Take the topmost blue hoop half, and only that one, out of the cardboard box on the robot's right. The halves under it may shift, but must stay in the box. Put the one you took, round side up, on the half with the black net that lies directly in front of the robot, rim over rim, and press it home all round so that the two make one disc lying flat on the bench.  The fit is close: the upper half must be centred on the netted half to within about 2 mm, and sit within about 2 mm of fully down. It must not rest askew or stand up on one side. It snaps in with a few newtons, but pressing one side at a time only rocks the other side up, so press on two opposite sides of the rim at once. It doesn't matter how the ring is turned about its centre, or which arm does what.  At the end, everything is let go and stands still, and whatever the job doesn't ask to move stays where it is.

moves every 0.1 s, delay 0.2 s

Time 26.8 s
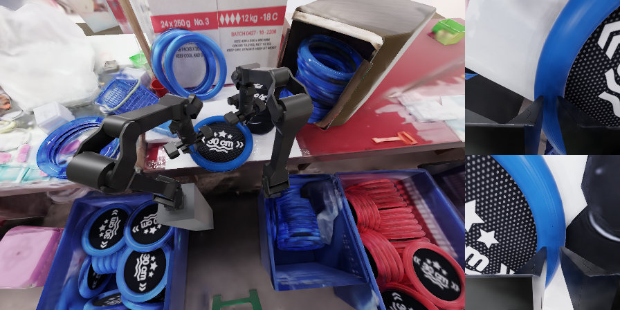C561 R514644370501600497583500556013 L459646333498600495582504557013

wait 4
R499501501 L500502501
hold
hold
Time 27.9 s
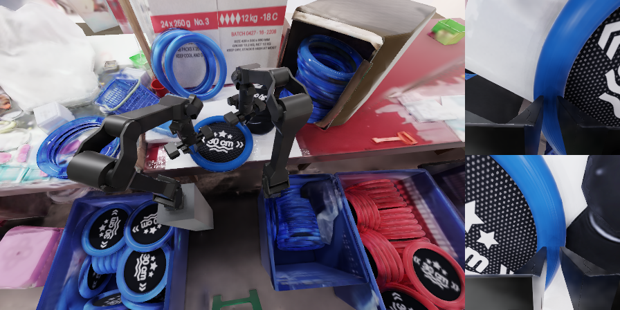C561 R514645370501600498583500556013 L459647333498600495582504557013

R500504500 L500502500
R501504500 L500502500
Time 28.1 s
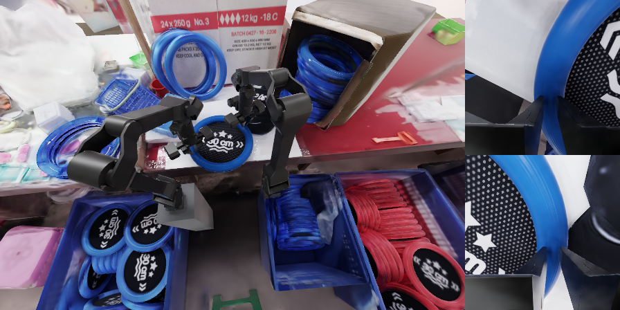C561 R514647370501600498583500556013 L459647333498600495582504557013

R501504500 L500502500
R500503499 L500502500
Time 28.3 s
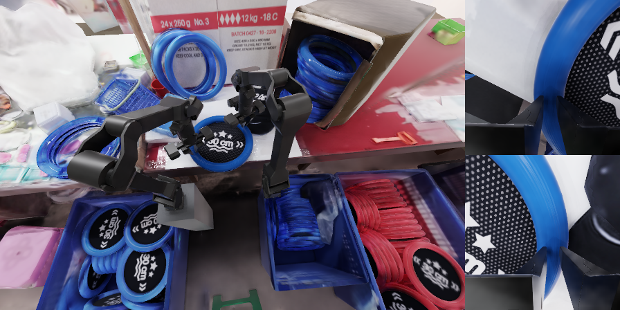C561 R514647370501600498583500556013 L459648333498600495582504557013

R500503499 L500502500
R500503500 L500502500
